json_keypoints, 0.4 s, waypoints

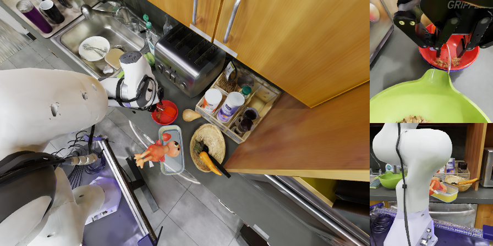R 432 222 70, 5 -12 -99, -88 -47 1, 36. Camera 365 -107 806, 17 23 -96, 83 -56 1
{"arm": {"points": [425.6, 237.1, 188.7, 456.5, 235.4, 69.4, 407.0, 208.9, 70.2]}}

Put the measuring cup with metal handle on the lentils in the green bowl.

{"arm": {"points": [424.3, 233.2, 173.3, 454.3, 231.4, 54.1, 407.6, 206.3, 54.5]}}
